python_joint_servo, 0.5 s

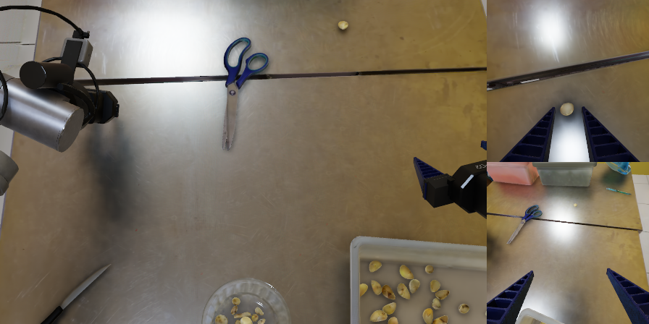R joints -17 -46 -27 -131 -60 92 -81, 432 -312 231, 75 23 -61, 26 -96 -4, 103. L joints -66 43 -50 -53 60 50 72, 630 240 28, 57 -9 -82, -14 -99 1, 39. Camera 145 -7 864, 40 -2 -92, -1 -100 2
right.servo_j([-0.300, -0.797, -0.474, -2.294, -1.049, 1.602, -1.411])
right.gripper.move(0.103)
left.servo_j([-1.146, 0.750, -0.879, -0.919, 1.040, 0.870, 1.260])
left.gripper.move(0.039)

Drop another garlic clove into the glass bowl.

left.servo_j([-1.139, 0.721, -0.887, -0.872, 1.026, 0.841, 1.265])
left.gripper.move(0.033)
